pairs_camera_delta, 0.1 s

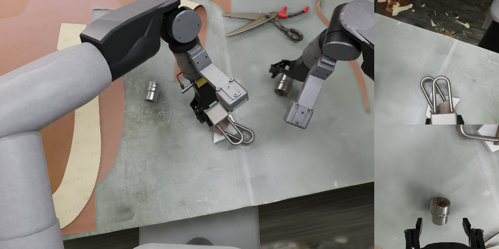R 241 -105 841, -7 16 99, -92 -38 0, 69. L 69 -25 835, 34 61 72, -80 59 -12, 47. Camera 867, -3 -24 -97

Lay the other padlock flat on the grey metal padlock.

R: position x=+0 y=+7 z=+25 rotation rx=-0.6 ry=+0.3 rz=+0.3 grip=+1 | L: position x=+7 y=+10 z=+2 rotation rx=-0.1 ry=-0.1 rz=+0.3 grip=-14
